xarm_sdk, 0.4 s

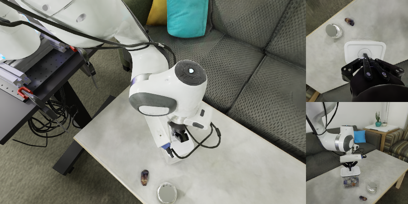R 612 42 178, 0 0 -100, -76 65 0, 1. Camera 665 -222 814, -25 46 -85, 88 48 0
arm.set_servo_cartesian([612.1, 41.9, 177.5, 179.8, -0.2, -130.7])
arm.set_gripper_position(9)

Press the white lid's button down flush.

arm.set_servo_cartesian([609.2, 40.4, 148.7, 179.4, 0.0, -130.7])
arm.set_gripper_position(13)
